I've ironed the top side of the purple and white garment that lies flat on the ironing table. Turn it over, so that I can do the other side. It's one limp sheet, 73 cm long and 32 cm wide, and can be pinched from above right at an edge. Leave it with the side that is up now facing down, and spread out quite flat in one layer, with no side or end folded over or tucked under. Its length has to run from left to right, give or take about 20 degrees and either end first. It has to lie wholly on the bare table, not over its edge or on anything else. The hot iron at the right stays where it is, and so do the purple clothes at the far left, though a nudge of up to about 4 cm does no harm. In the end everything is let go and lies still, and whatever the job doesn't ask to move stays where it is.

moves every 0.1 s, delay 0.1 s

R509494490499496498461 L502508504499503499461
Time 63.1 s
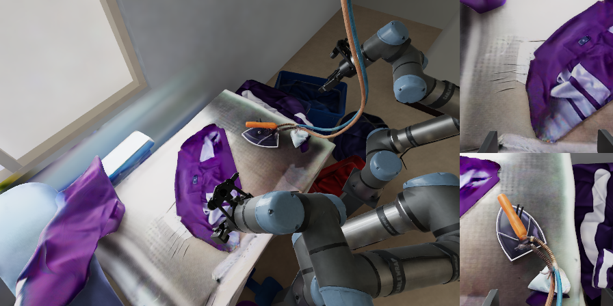C556 R597673453463589527559500581088 L494675312464589527558499581088

R517489480498493496461 L503515508498505499461
R533478461497485491461 L506530515495510498461
R545468444495479488490 L508543521493514497490
R552462432494475485473 L510553526492518496468
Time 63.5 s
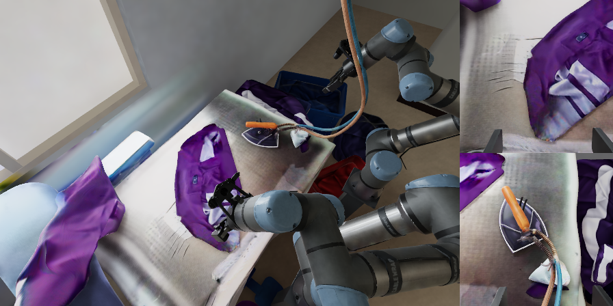C556 R601671449465590524554499584069 L495678313466590527561500579073

R556458424493472484487 L511559529491520496483
R554458421492471483500 L512562530490521495500
R551459420492470483500 L512564530490521495500
R544464421491470483500 L512564530490522495500
